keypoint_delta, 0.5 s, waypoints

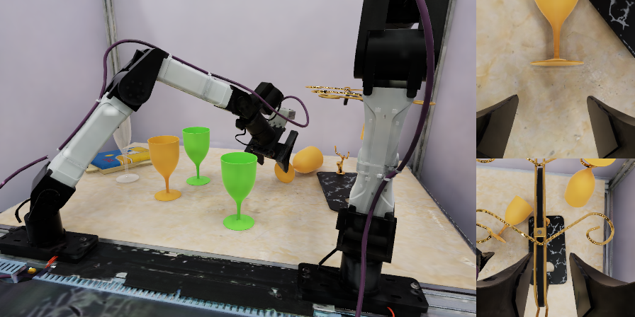R 339 62 820, 12 50 86, 99 -1 -13, 44. L 106 324 892, 50 69 53, 72 1 -69, 86. Camera 403, 0 33 94, 100 0 0

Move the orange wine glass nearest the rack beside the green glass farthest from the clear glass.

R491508497493509491485511497 L500500500503500497497500503
